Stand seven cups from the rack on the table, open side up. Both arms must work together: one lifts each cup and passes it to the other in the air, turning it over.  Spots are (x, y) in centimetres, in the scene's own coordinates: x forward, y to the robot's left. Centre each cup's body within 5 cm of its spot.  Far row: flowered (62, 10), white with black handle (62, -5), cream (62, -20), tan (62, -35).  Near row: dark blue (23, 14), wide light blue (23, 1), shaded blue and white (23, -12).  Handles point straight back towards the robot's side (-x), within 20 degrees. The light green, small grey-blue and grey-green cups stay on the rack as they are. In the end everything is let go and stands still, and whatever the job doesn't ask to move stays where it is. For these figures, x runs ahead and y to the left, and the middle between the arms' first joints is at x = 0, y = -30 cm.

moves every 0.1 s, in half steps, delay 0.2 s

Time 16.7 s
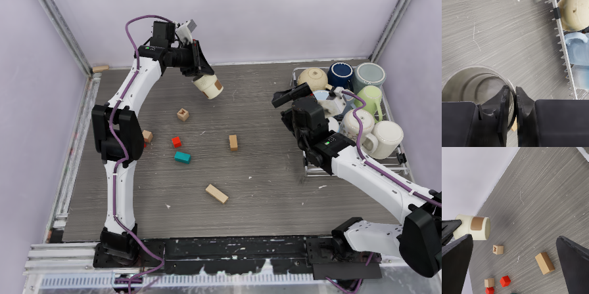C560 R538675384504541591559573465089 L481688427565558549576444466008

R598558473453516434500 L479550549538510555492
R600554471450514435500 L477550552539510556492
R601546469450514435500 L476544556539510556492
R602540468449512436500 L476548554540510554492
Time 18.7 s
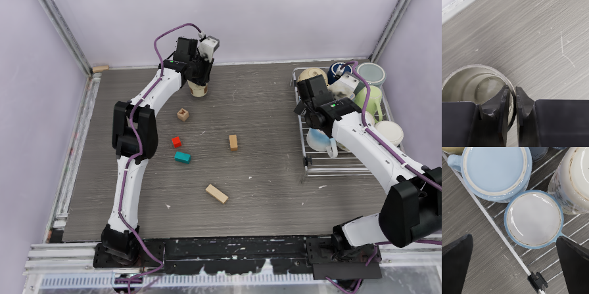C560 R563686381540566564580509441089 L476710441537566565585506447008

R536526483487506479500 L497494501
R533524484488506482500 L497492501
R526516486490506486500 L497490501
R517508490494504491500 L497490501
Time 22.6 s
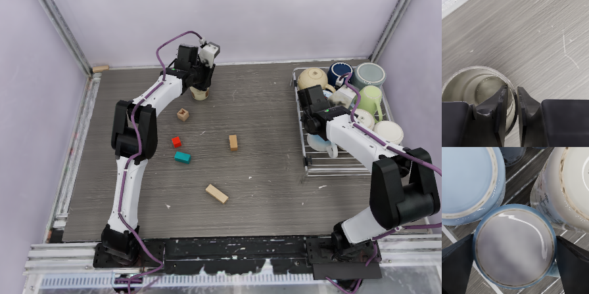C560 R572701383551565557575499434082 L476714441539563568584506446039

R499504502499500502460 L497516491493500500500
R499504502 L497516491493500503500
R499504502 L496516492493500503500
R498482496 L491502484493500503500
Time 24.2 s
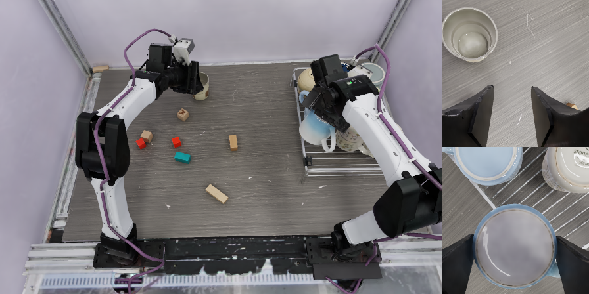C560 R562678376525583549575515436082 L469695416550560563587470460044

R404466485492500565490 L505464443488480443500
R400466490492500565490 L506470441485482444500
R398462493494500566490 L509474441485482444500
R397458498494500566490 L509474441485482444500
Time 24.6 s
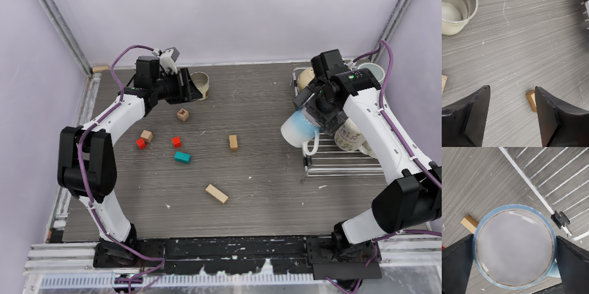C560 R550678374502591542570529435082 L469691404557552564579446473050

R396454504495500567490 L510476439485480444500
R393452507499500569490 L512474440487480445500
R390450509498500571490 L511472442487480445500
R389454507498500571490 L512472443487480445500
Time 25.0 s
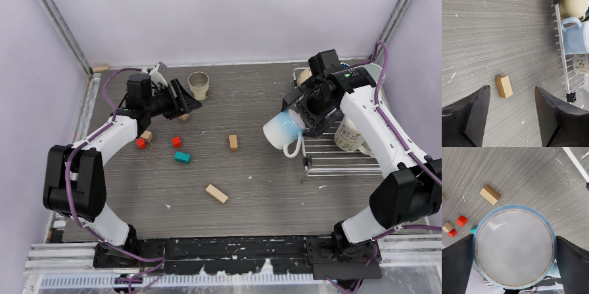C560 R539679373479591535561540431082 L470689391563543565565425487050

R388458501493498570490 L512472443488480443500
R386460497492496572490 L516474441487480445500
R384452496494496573490 L518476442485482444500
R379446490494494573490 L524472444487482445500
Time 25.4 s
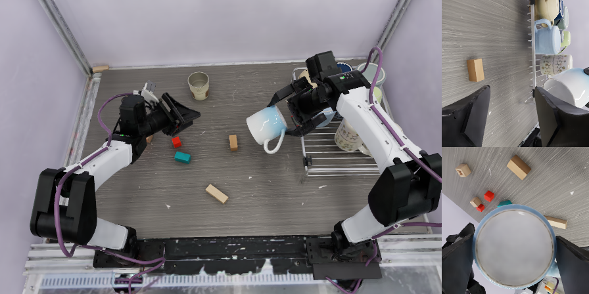C560 R528679375457584532546551427082 L470688379565533569545410501050

R379440485495492572490 L523474448487480448500
R401438488498492559490 L516480470491482460500
R419436488502492547490 L514478480492482466500
R433436488503494538490 L511482488491480470500
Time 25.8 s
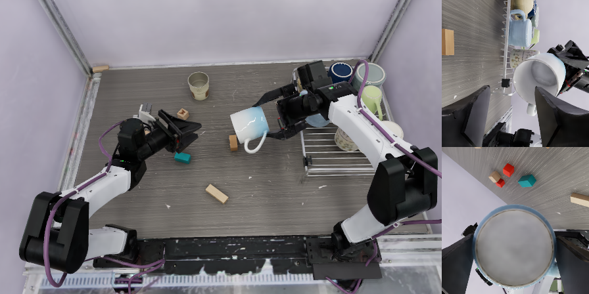C560 R516680374437573528532557424082 L474685367567522570521403511050

R440440485505492532490 L513490485490482472500
R443446481502492528490 L510492485492484476500
R455448481503492524490 L504494498495486482500
R462450484504492522490 L505498503496486488500
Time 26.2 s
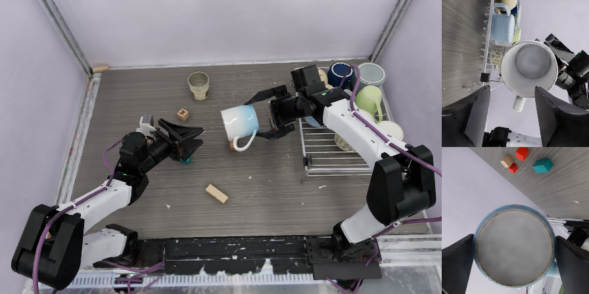C560 R510678374431567528526559424082 L477682362567516573507401516050

R470452484504492519490 L507498505497488491500
R471454482505492518490 L509500501497488491500
R472454484505492518490 L507502500497488491500
R472454481505490518490 L507504500497488491500
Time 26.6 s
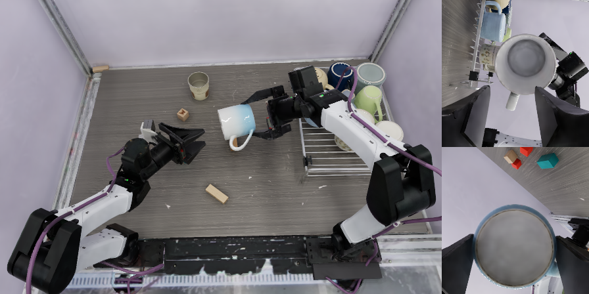C560 R509678375430566529524560423082 L478681361566514574500402518050

R475456483504492515490 L505504503497490493500
R485462487505494511490 L502504508498490496500
R493470493505496506490 L498504511501492498500
R499474497507498505490 L498504511500492500500
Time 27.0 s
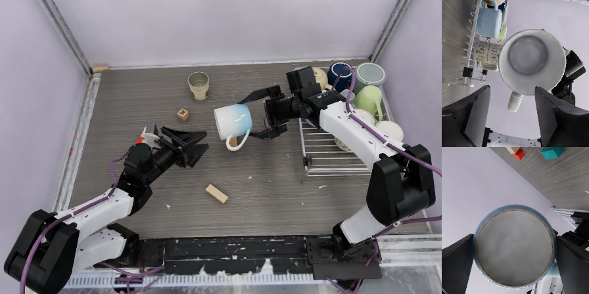C560 R506676373426562526524560424082 L480681359565513575496402520050

R502480501 L499506509
R501488503 L499508509
R502494504 L500508507
R501498506 L500510507
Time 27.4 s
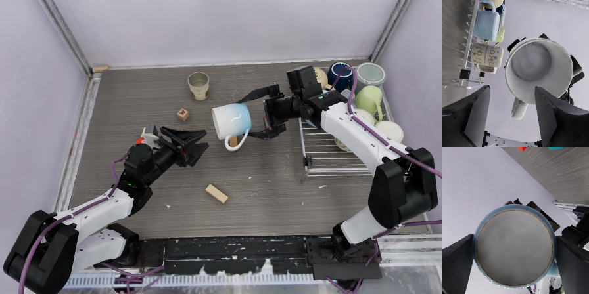C560 R505673372424560526523562425082 L480680360563512577495402520050

R501498506 L499510504
R501498506 L502506501
R501498506
R501498506
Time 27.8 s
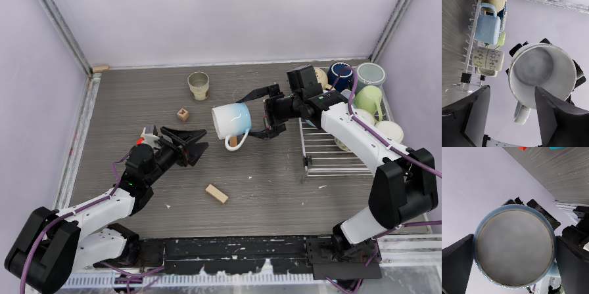C560 R505673372424560526523562425082 L479682361562513578495402520050

R502498504
R502502504
R503504502
R502504501
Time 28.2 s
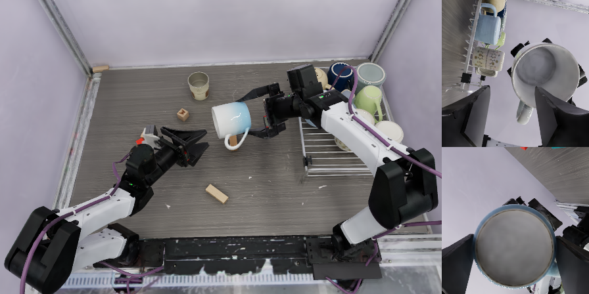C560 R505672372424559527523563426082 L480682360562513578495402520050

R502504501
hold
R502504501
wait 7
L511500505502500501500
L522498507503498502500
L537498520
L542490534
L545478548508496496500
L546468550509494494500
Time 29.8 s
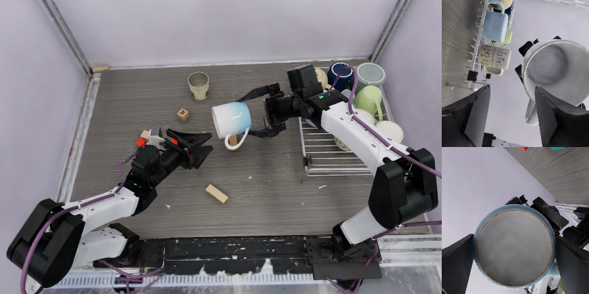C560 R505672372424559527523563426082 L484686361563517576499403523050

L538462543510496492500
L531462536510496492500
L520464528510496492500
L514470522507496493500
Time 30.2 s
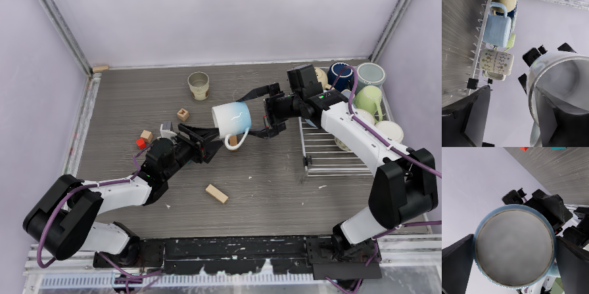C560 R505672372424559527523563426082 L491686366562517577499402522050

L510472517506498495500
L507472514506498495500
L505472513506498495460
L504474512506498495460
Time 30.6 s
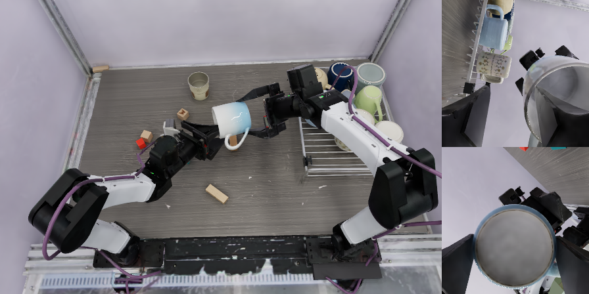C560 R505672372424559527523563426082 L492686368562515577498402521050

L505476511505498493463
L503492507499498497488
L503496507498498499494
R497496501 L501494506497498498494
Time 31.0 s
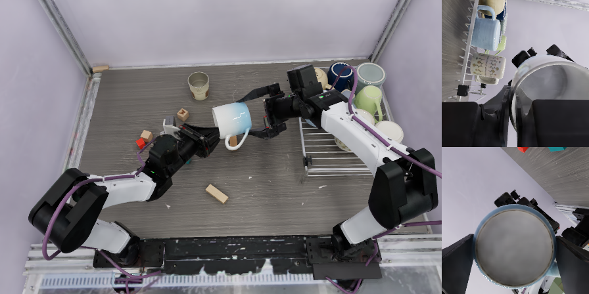C560 R506673372425560527524563426082 L492683368561512578497402517007

R497496501 L501494506498498496494
R497496501499500502514 L501494506
R497496501499500502508 L499494504
R497496498499500502507 L501494503
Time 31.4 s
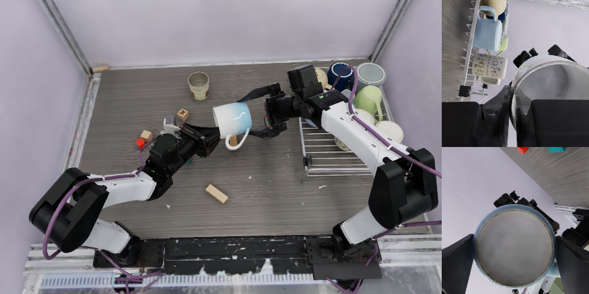C560 R506673372425560528523563426082 L493683369561513578498402517007

L500484500
R501504496 L500484500506502499495
R501504496 L501484498507502500495
R521506502 L483484493506502502495
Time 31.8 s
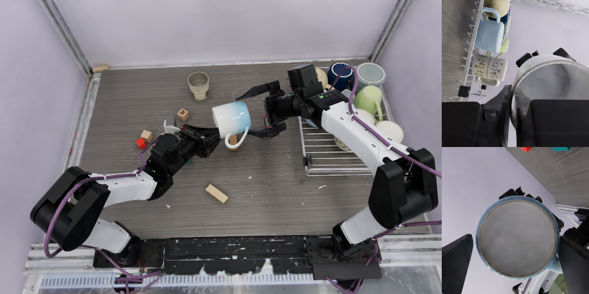C560 R506672373424559528523564427089 L492685369560515578496402521006

R543506508497498498500 L463486487506502502495
R570506511502492489500 L443490481503502514495
R594510515508486481500 L429500473500504524495
R575514507509486480500 L445514470496506527495
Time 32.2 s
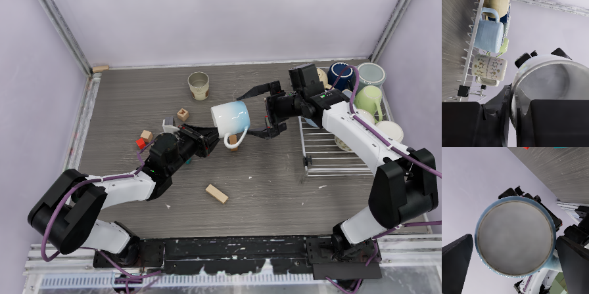C560 R509671374423558527522564426089 L489682369559514579497402520006

R571526495510476471500 L456538465490508537495
R573540485509470462500 L463560462480510547495
R587538486512464457500 L457568463477510555495
R600538488516464455500 L449550468481508557495
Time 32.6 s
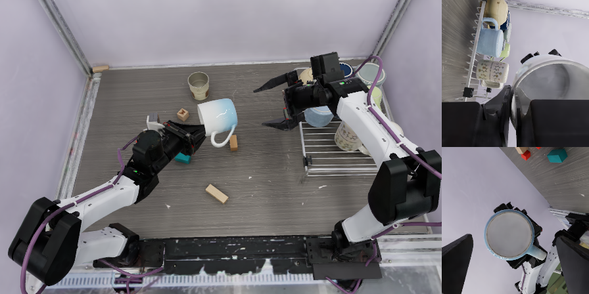C560 R519668377426562528532568434089 L481682366557523579509403522006

R603540481515462452500 L451540469485510558495
R601544477515462450500 L452544467484510559495
R602544478514462447500 L449552465481510560495
R606544480514462447500 L443554466480506561495
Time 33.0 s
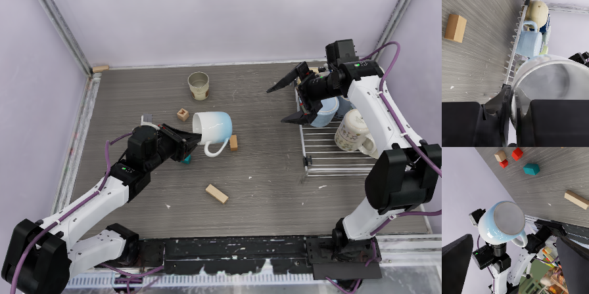C560 R531668378433570526551568448089 L474686362550543575534410528006

R610544481514462447500 L438552467481504560495
R612544482514462447500 L437546469484504559495
R612542482513462446500 L438542467484504559495
R612538482513460446500 L438540467484506559495
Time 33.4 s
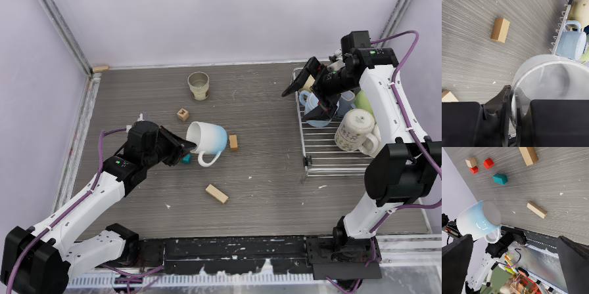C560 R544669379444578527570562466089 L467692358537561570558426535006

R611536483513460446500 L438538467484506559495
R613536483513460446500 L439542466483506561495
R613536483512462447500 L438544463480506561495
R614534486512462447500 L435542463479504563495
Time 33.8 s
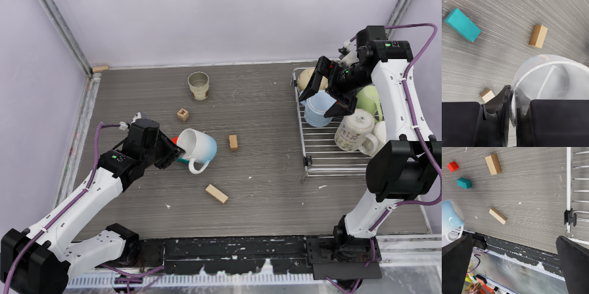C560 R557670379456585529586549485089 L459695355521573565575445537006

R616532487513462449500 L432538465480504561495
R614528488514460447500 L429536466482504562495
R613526490516460448500 L429542469482504562495
R610522491516462448500 L433546471482502562495
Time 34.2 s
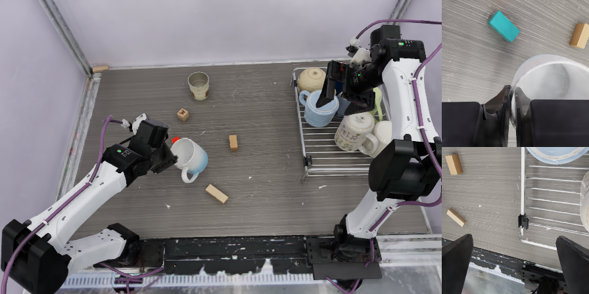C560 R570673379468589532594533503089 L452700351502580559587470539006

R587520489512470457500 L448536477485502548495
R577524487509474462500 L459532482488500535495
R568526489505478467500 L466526486492500526495
R566530489504482469500 L472526488494500523495
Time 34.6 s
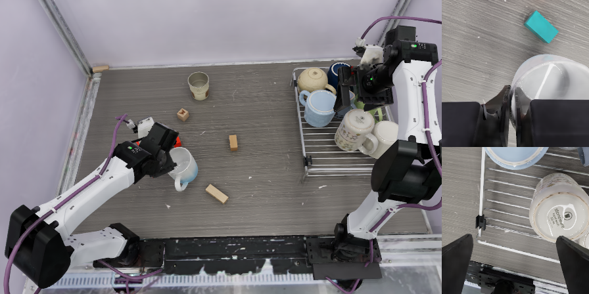C560 R581674380478590537597516518089 L446705349485583554592491539006

R563528490504484473500 L474530485493500522495
R551524486501488477500 L476530486492500519495
R541522487499490480500 L477528484493500514495
R533526486497494483500 L477526484493500514495
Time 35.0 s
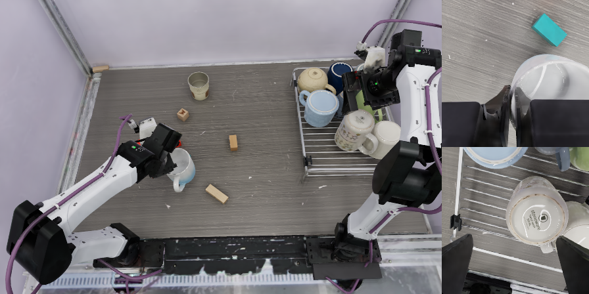C560 R587677380483590540596507526089 L445705349481582554592495539006

R532530485496496485500 L477524484492500512495
R532532485495496487500 L475524483491500513495
R532530485495498487500 L476524481491500513495
R532526485495498487500 L478522483492500512495
